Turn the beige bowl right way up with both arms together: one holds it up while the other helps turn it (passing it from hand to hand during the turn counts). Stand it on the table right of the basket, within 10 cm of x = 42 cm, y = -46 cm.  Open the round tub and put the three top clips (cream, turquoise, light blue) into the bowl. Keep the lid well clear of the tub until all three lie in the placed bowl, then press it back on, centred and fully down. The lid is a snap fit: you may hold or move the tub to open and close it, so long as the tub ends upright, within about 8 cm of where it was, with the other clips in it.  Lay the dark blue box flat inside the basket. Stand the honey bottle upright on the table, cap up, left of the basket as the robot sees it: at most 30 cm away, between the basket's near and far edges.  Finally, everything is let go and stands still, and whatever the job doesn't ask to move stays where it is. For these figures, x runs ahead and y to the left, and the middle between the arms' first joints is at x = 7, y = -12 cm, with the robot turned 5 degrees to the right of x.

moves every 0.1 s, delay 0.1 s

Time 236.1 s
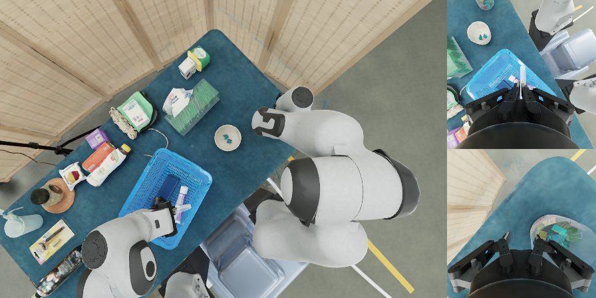C584 R560749319500599513499513401050e551599244 L455697218526596506524500403003e458590106

R494496493499493500500
R494495492499493500500
R494495491499494500500
R494495491499495500500
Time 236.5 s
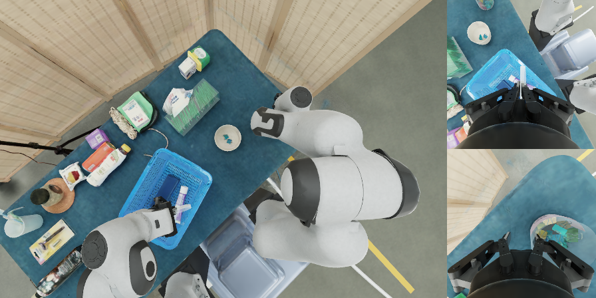C584 R558749319500599513506513401050e551599244 L455697218526596506524500403003e458590106

R495495490499496500500
R495495490
R497495490
R498495491
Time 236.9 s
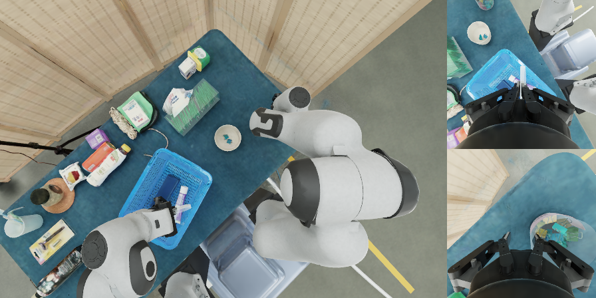C584 R557749319499599513508513401050e551599244 L455697218526596506524500403003e458590106

R499495491
R499495491
R499495491
R499495491
R500495492
R501495494
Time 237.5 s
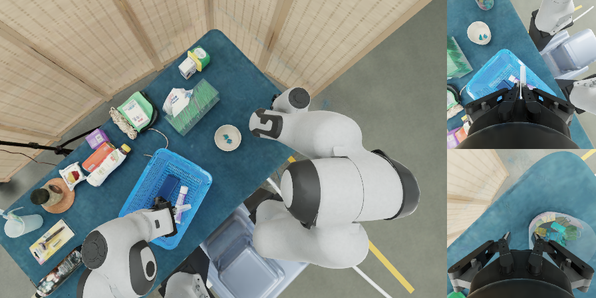C584 R556749318499599513509513401050e551598243 L455697218526596506524500403003e458590106

R501497496
R501498498
hold
R499502500
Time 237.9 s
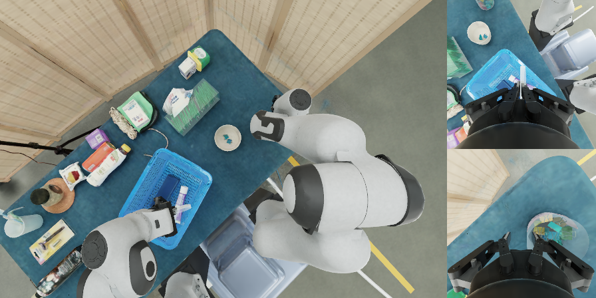C584 R557747317499599513510513401050e552597241 L455697218526596506524500403003e458590106

R499502500
R499502501
R499502502
R499501502
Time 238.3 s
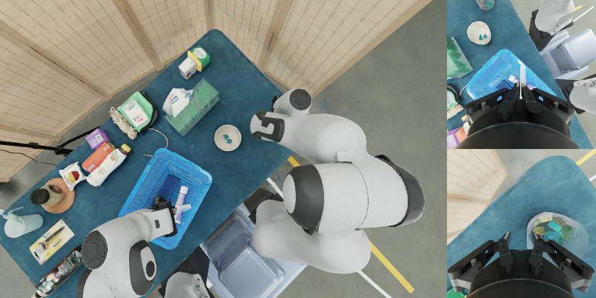C584 R557747316499599512510512401050e552597241 L455697218526596506524500403003e458590106

R499501502
R500501502
R500501502
R500501502
R500501502
R500501502
R500501502
R500501502
R500502502
R500502501
R500502501
R500502501
R500497500
R500492500
R503492499499506500500
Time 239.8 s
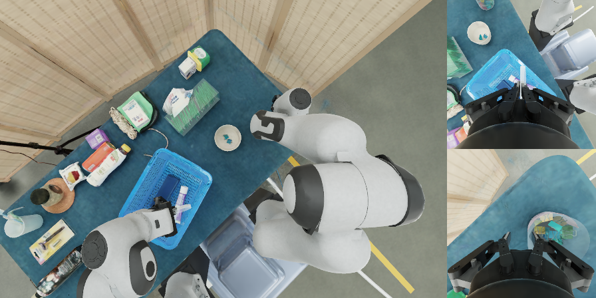C584 R557747317499599512509512401050e552597241 L455697218526596506524500403003e458590106

R505492497499512500500
R510492495498520500500
R513492493497526501500
R515492491497530501500
